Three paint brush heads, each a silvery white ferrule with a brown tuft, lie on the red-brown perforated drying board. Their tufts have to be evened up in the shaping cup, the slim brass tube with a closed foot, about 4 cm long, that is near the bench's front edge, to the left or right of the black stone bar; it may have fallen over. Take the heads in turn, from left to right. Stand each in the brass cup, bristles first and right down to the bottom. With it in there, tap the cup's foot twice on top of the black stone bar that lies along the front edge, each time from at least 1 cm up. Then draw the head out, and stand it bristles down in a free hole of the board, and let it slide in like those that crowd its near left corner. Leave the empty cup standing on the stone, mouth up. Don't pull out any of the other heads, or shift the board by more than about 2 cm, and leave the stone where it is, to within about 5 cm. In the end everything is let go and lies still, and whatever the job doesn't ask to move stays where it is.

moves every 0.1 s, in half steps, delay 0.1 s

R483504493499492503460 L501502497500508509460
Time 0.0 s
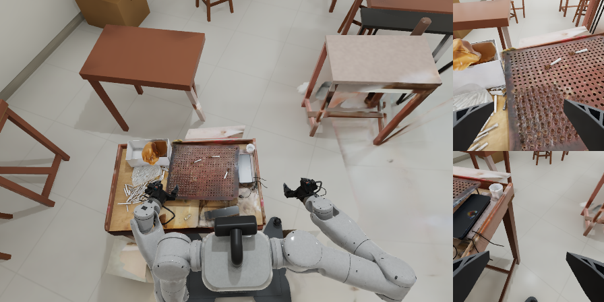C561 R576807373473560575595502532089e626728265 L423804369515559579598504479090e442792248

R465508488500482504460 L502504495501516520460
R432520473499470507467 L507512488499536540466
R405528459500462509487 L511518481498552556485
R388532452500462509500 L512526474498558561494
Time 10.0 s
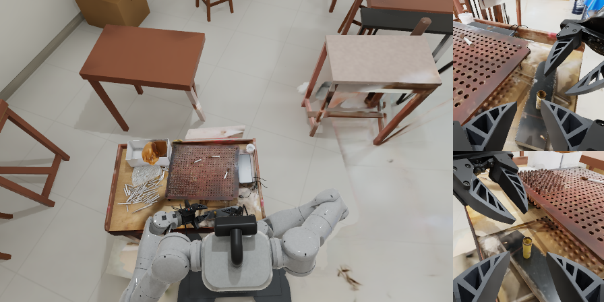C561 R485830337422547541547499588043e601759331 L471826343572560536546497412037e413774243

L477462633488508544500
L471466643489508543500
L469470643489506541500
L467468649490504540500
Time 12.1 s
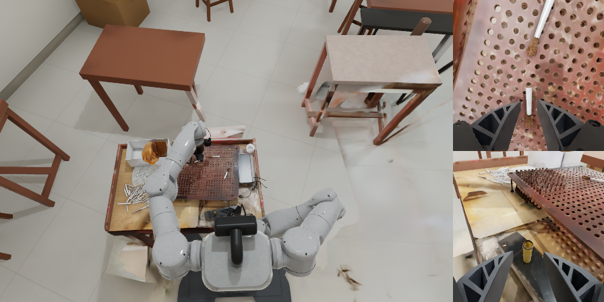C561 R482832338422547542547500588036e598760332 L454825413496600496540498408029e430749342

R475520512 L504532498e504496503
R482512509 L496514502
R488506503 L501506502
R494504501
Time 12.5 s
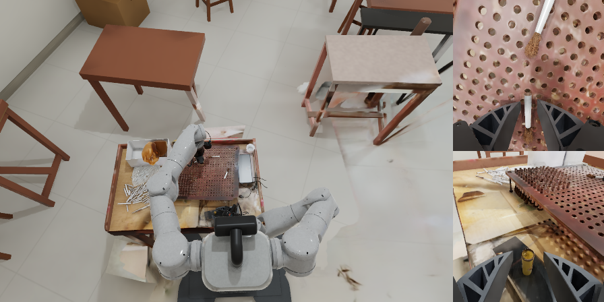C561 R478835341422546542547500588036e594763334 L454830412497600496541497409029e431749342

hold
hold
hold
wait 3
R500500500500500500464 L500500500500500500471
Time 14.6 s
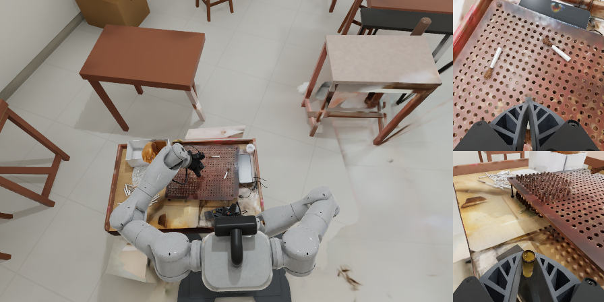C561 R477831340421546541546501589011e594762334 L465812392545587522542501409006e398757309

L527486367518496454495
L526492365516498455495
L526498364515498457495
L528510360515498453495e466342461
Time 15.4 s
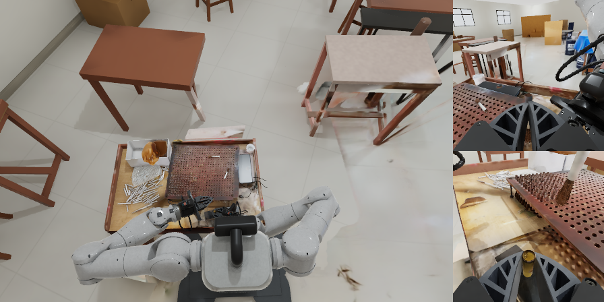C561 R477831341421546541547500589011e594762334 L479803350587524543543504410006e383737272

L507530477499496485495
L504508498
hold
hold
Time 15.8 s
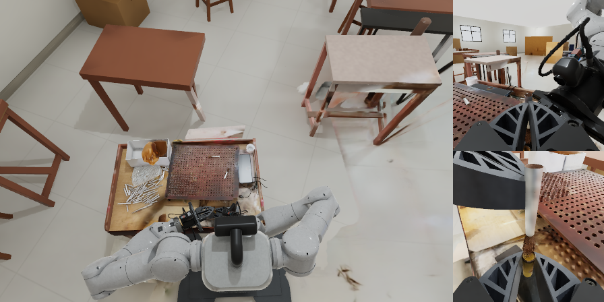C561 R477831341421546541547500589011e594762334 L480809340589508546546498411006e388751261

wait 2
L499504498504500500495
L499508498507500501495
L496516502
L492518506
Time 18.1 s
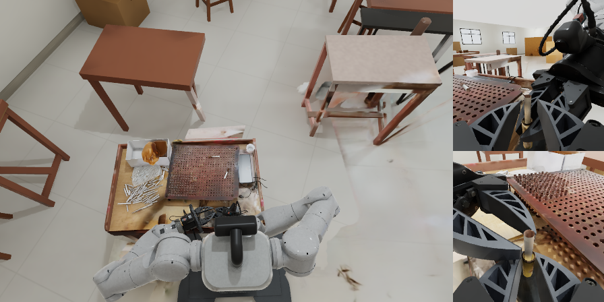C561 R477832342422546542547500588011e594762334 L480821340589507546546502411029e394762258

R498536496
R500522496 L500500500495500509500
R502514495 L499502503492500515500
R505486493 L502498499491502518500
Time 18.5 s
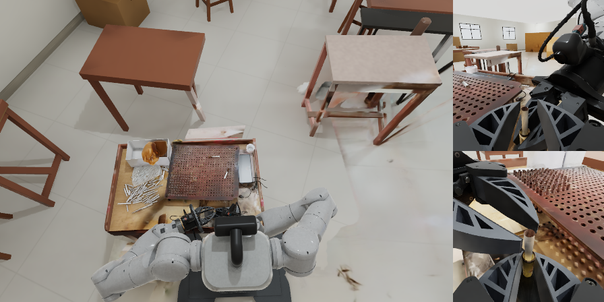C561 R476835342421544542547500588011e593764334 L480821340588512546546501411029e393760259

R505456493 L502498499491500518500
R501462497 L502498499491500518500e487470504
R498484501 L504500498491502518500e487472506
R502516499 L502498499492500515500
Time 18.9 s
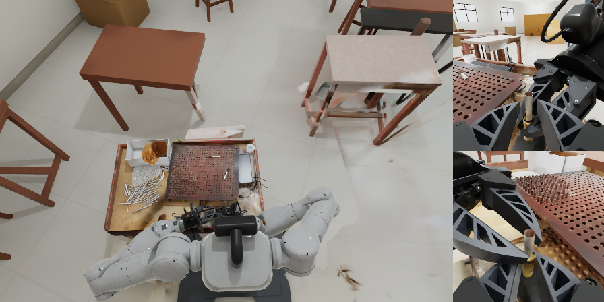C561 R477830341421546541547500589011e594762334 L480821341586526544546501411029e389753260

R501530497 L502498499492500515500
R500538496 L502500499491502518500
R497538495 L502498499491502518500
R498524496 L503496501493500517500
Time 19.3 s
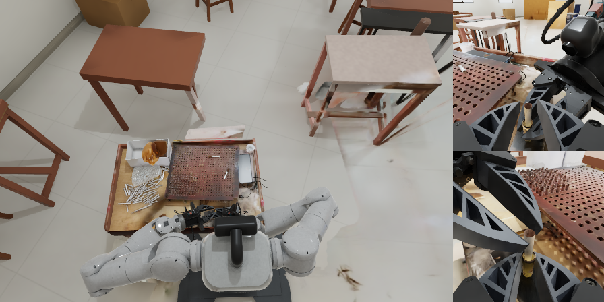C561 R477835342421545542547500588011e593763334 L480822341582538542546500411029e387748263

R502514495 L504498498493500517500
R505500496 L504498498494502512500
R505488496 L502498499496502506500
R505476496
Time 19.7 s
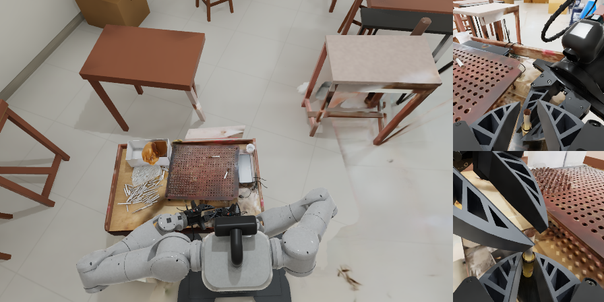C561 R477835341421546541547500588011e593764334 L480822341578548540545500411029e385744266

R502468499
R500480500
R500494500
hold
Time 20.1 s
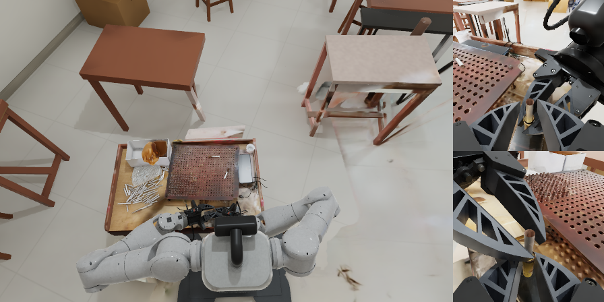C561 R477831341421546541547500589011e594762334 L481822341578548539545500411029e385744266

hold
hold
hold
L500500500500500500470
L500500500500500500470
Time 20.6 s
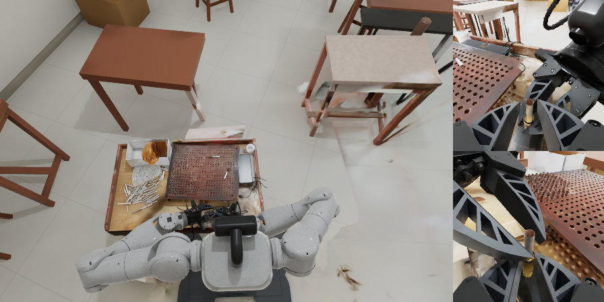C561 R477831341421546541547500588011e594762334 L481821341578549539545500411023e385744266

L500500500500500500484
L500500500500500500495
L500492500500500500495
L500486500500500500495
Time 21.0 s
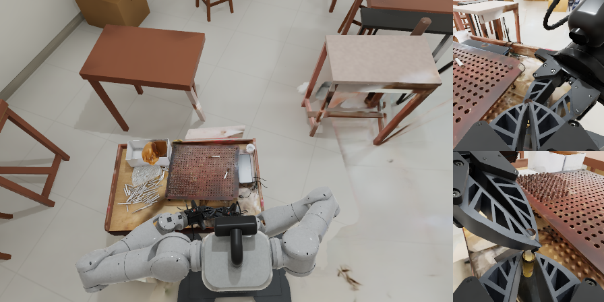C561 R477831341421546541547500588011e594762334 L481821341578549540545500411006e385742267

L501466497
L501448497
L499444507
L498452514498504505495e509392589
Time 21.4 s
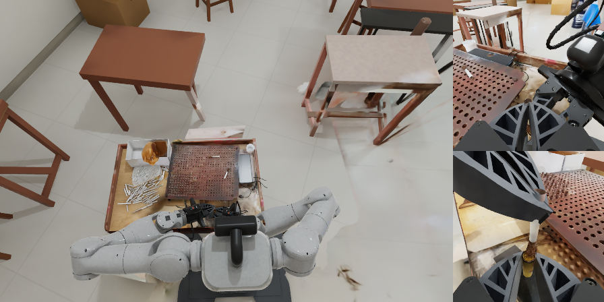C561 R477831341422546542547500588011e594762334 L480814342578547542547500412006e382731275

L495476554502504504495
L494496589505504502495
L483514612504494498495
L491532602
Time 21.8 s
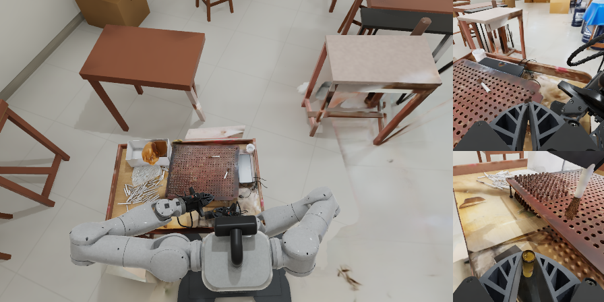C561 R477831341421546541547500588011e594762334 L479807356578547542546502411006e383723288

L499542563499504503495
L499540536
L500532513
L499522503
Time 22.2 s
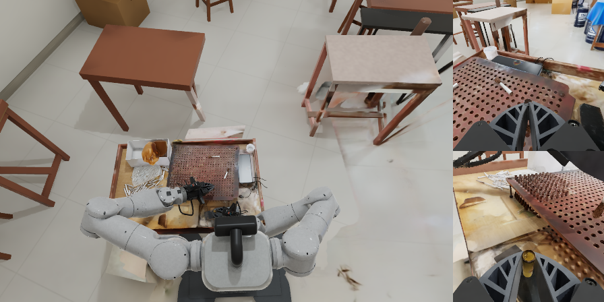C561 R477831341421546541547500588011e594762334 L478813369578547541546503411006e389720307

L499510498
L498504501e505494511
Le504492509
hold
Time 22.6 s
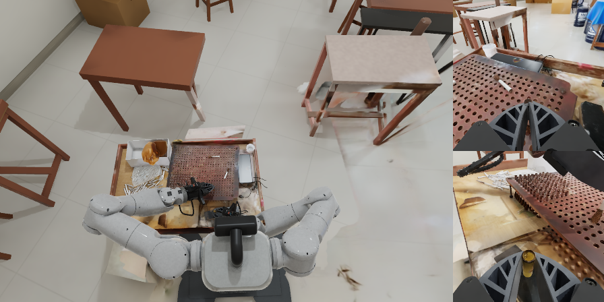C561 R477831341421546541547500588011e594762334 L479815369578547541546502411006e390721309

hold
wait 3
L498502501
L499506503
L501514502
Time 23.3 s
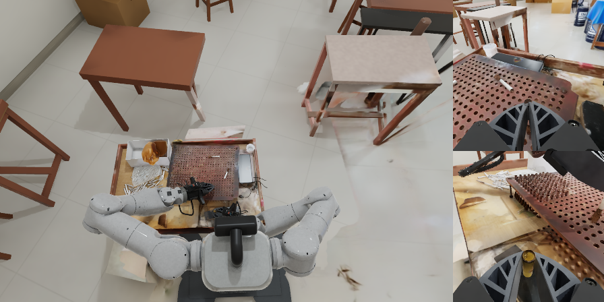C561 R477831341421546541547500588011e594762334 L478815370578547541546503411006e391720311

L503518501e516496528
L502518499e519494531
L500520496
L501512497
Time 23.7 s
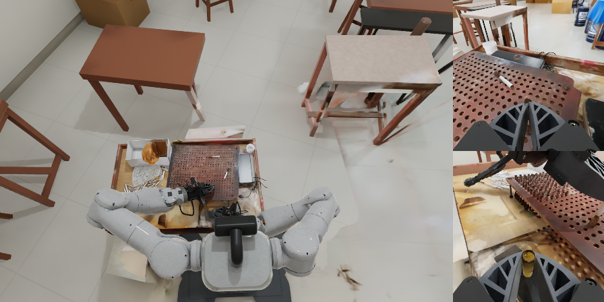C561 R477831341421546541547500588011e594762334 L478818370578547542546503411006e393720315

L501506497
Le509490514
Le509490514
hold
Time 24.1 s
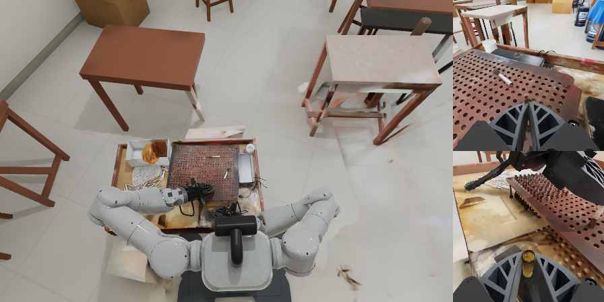C561 R477831341421546541547500588011e594762334 L478819370578547541546502411006e394720316

hold
hold
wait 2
L500506500
L500510500
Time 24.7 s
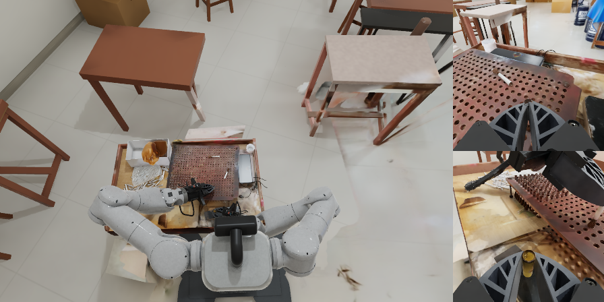C561 R477831341421546541547500588011e594762334 L478819370578547541546502411006e395720317

L502522499
L502532499e523510533
L501530497499502503523e525506534
L500526496499502503523
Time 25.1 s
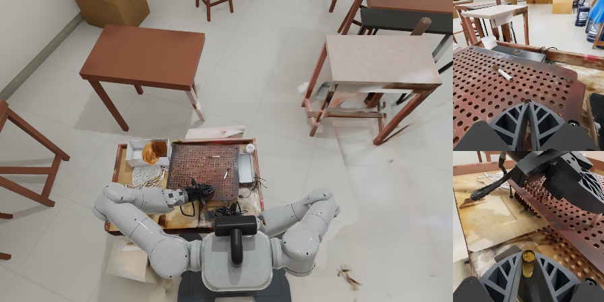C561 R477831341421546541547500588011e594762334 L478823370578547542546503411006e397721320

L502510499500500500516
L503504496
L503486505498502505500e516470515
L503474512499502512500e520452515
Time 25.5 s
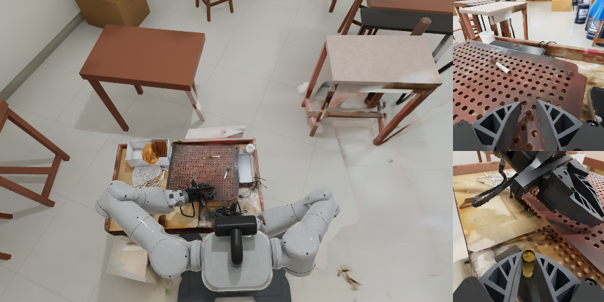C561 R477831341421546541547500588011e594762334 L478826370577549541546502411027e399720323

L506470546497510535500
L505476575490516554500
L514470613490522562515
L516476630489524565515
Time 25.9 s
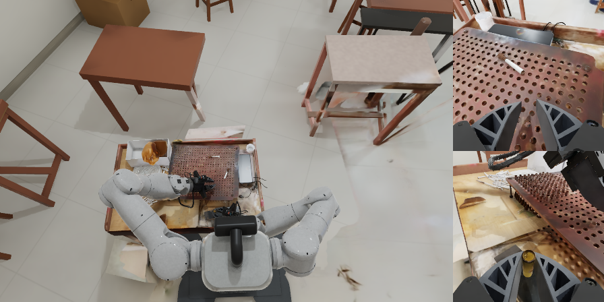C561 R477831341421546541547500588011e594762334 L477823380561573531538507408030e410708330

L520480635488528563508e634480567
L518486631485528561500e645520566
L520492615482526555500
L519498600480526556500
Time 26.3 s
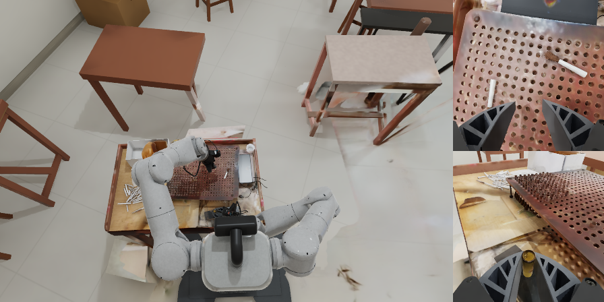C561 R477831341421546541547500588011e594762334 L478820406525596511517507402041e437704343

L515504568485520543500
L514508542488514530500e597612513
L509510518493508514500
L506510504
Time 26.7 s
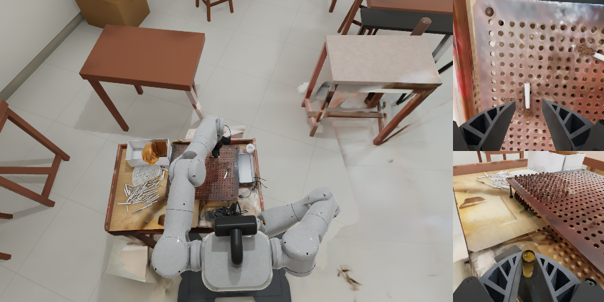C561 R477831341421546541547500588011e594762334 L479819418500600499503499400041e461721349

L501504497
hold
hold
L500510500503498501483
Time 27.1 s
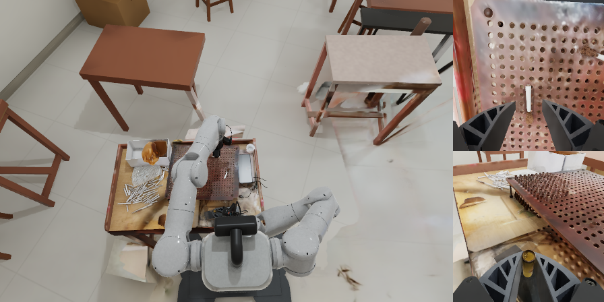C561 R477831341421546541547500588011e594762334 L480820419499600499503499400041e462723349

L500518500503498501483
L500534496504498500490
L498546496509496500500
L497540490
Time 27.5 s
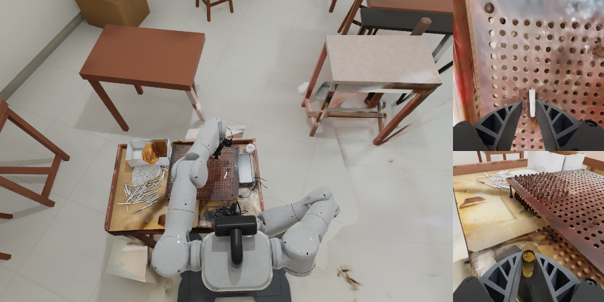C561 R477831341421546541547500588011e594762334 L480825419498600503504503400025e462724349

L500528496
L500516500
L501510497
L502504499500500500475
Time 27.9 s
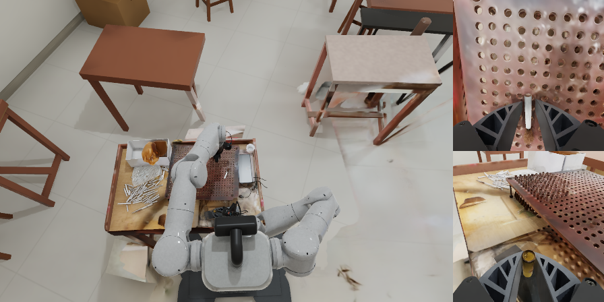C561 R477831341421546541547500588011e594762334 L479830418498600504505504400025e461726349

L500502500500500500475
L500500500500500500488
L500500500500500500495
L500500500500500500495
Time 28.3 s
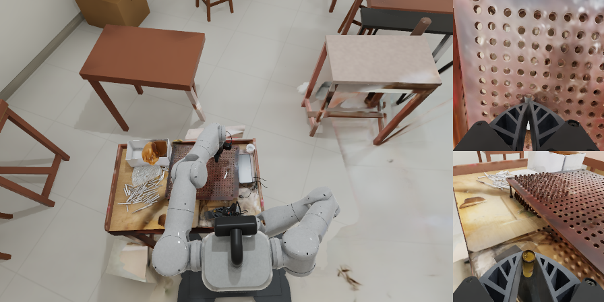C561 R477831341421546541547500588011e594762334 L479830418498600504505504400006e461725349

L500500500500500500495
L499494498
L496488497
L477468480505494496495
L456452463506490490495
L438436436506486484495
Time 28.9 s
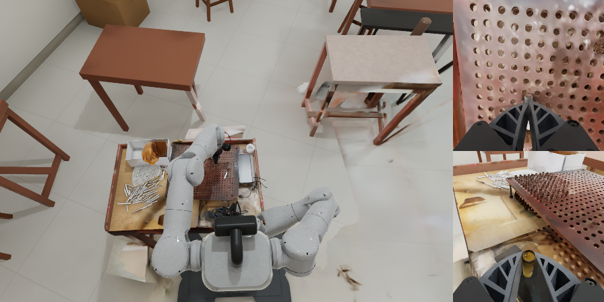C561 R477831341421546541547500588011e594762334 L477827415500600506507506400006e456717348

L436434418508484479495
L452440395509482473495
L468446387511482468495
L485454376512484461495
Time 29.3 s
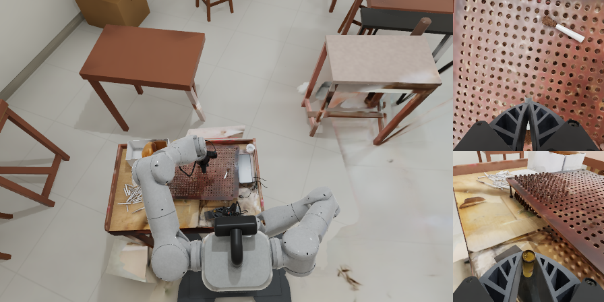C561 R477831341421546541547500588011e594762334 L466817397515598513519510402006e433696337

L491458376516484455495e338484380
L501460373516486446495e327522357
L508462374518484436495
L517468379520484426495
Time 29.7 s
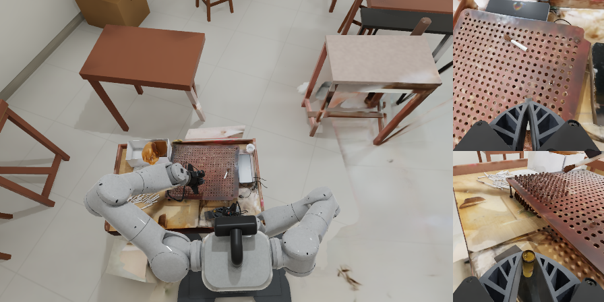C561 R477831341421546541547500588011e594762334 L465809371545585527531513406006e403694313

L529472384523488418495
L546486401524490415495e432634377
L556500413521492414495e456680390
L554518437515492429495
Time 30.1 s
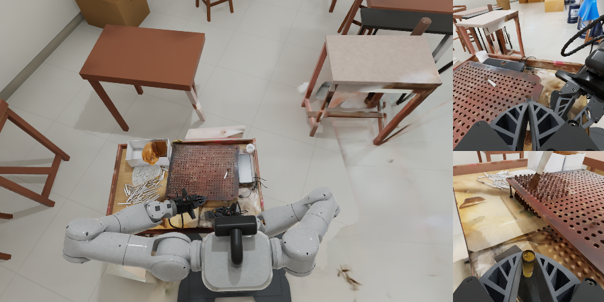C561 R477831341421546541547500588011e594762334 L472804348582540541542508409006e385716284

L547532455511494444495
L530520484508494465495
L512516501502494486495
L504502505
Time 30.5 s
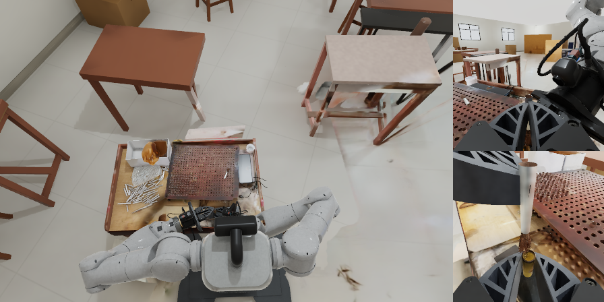C561 R477831341421546541547500588011e594762334 L480809340589509545545499411006e386747265

hold
hold
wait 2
L502502499
L501506497504500498495
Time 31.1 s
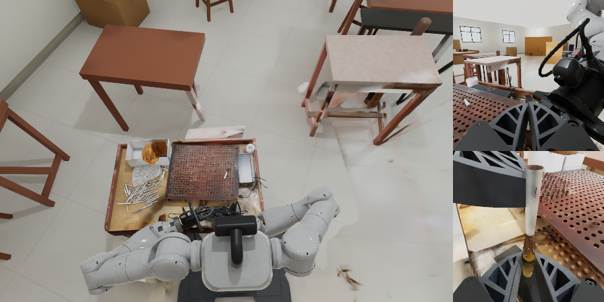C561 R477831341421546541547500588011e594762334 L481809340589507545546499411006e387749264

L496514500
L492520506
L495520504
L501522502
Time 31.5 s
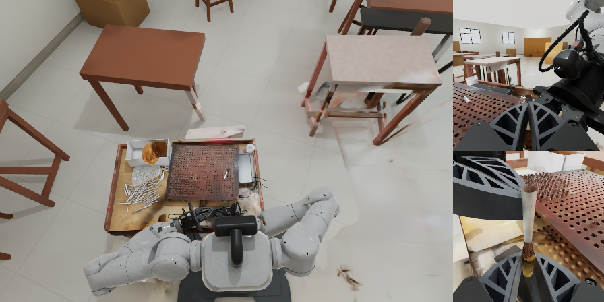C561 R477831341421546541547500588011e594762334 L480812340589506545545500411006e388752263

L503514501
hold
hold
hold
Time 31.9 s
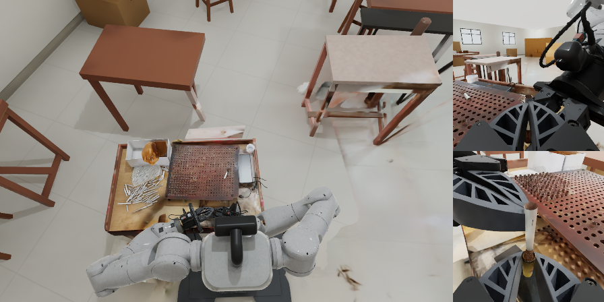C561 R477831341421546541547500588011e594762334 L480815340589506546546500411006e389755263

hold
L500506500
L500512500
L500522500
L500530500
L501522502
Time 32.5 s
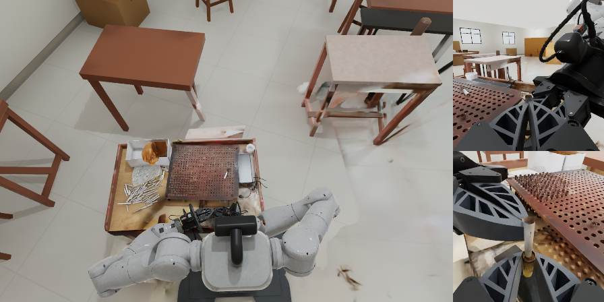C561 R477831341421546541547500588011e594762334 L480818340589506545545500411006e391758262

L501512502
L500504500500500500526
L500502500500500500526
R500512500 L500502500500500500518e505506493
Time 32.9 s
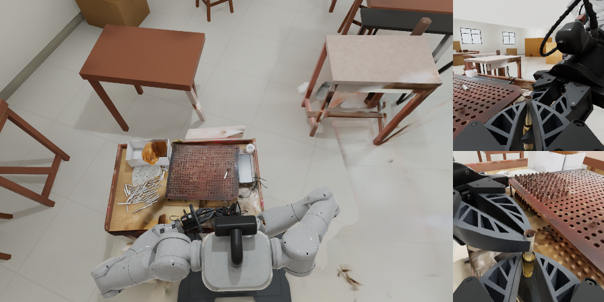C561 R477831341422546541547500588011e594762334 L480820340589506546546500411020e392760262

R500526500 Le506506490
R499536498 L498500501499500503500
R499536498 L500500500498500505500
R499522498 L501500502495500509500
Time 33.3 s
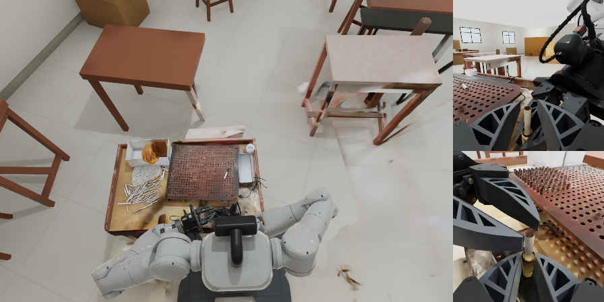C561 R477835341421546542547500588011e593764333 L480821340589507545545500411029e393761261

R504514498 L500500500493500514500
R508486498 L500498500493500517500
R508458498 L502498499491502518500
R503462501 L502500499491502518500
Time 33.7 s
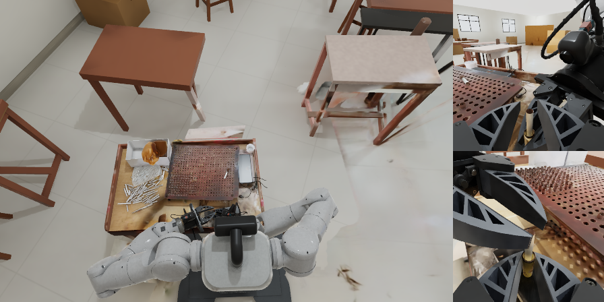C561 R477834341421546541546500589011e593764333 L480821341587518545546500411029e390755262

R499484503 L500498500493502517500
R502514504 L502498499493502519500
R501530502 L503498501492500520500
R500538500 L503496501493500517500
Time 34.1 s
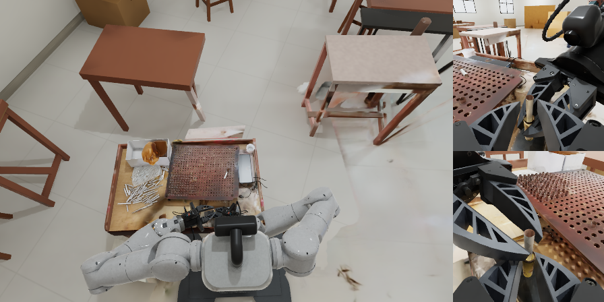C561 R477832341421546542547500588011e594762334 L480822341584532543546500411029e386748265

R501538497 L502496499493502517500
R502522499 L502498499493502517500
R504514498 L503496501493502517500
R505502497 L504496503494500512500
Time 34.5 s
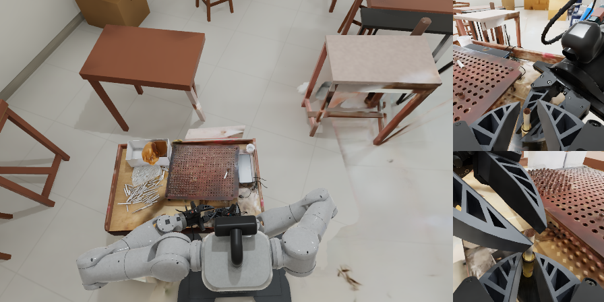C561 R476835341421544542547500588011e593765333 L480822341580543541546500411029e385743268

R505488497 L502494504499500507500
R506476499
R504468503
R502480504
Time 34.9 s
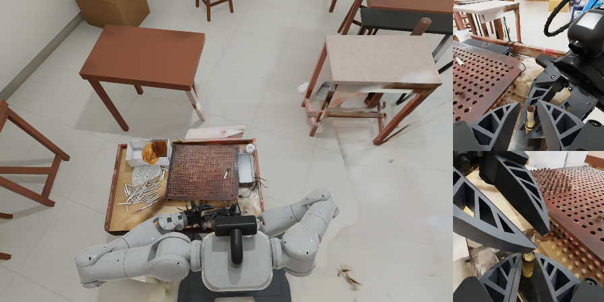C561 R477833340421546541546500589011e594763333 L480822341578549540546500411030e384741270

R499492503
hold
hold
hold
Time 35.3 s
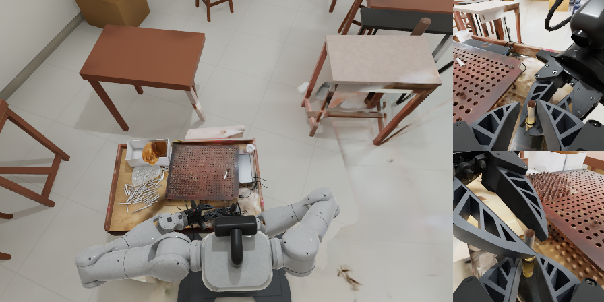C561 R477831341421546541546500589011e594762334 L480821341578549540546500411030e384741270

hold
L500500500500500500470
L500500500500500500470
L500500500500500500484
L500500500500500500494
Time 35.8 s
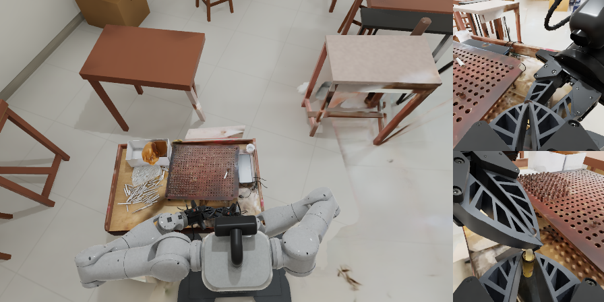C561 R477831341421546541547500588011e594762334 L480821341578549540546500411006e384741270

L500494500500500500494
L500486500500500500494
L500464500
L502446499
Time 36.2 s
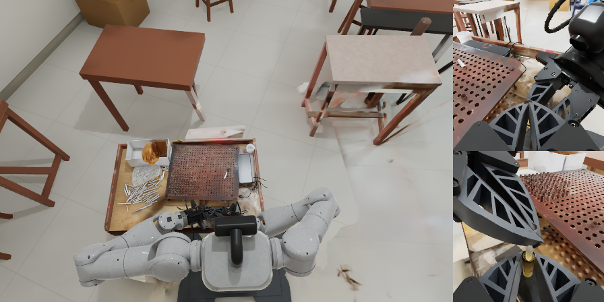C561 R477831341421546541547500588011e594762334 L480819341577549540546500411006e383737272

L497444508
L492446520
L479470559
L472494589504502503494
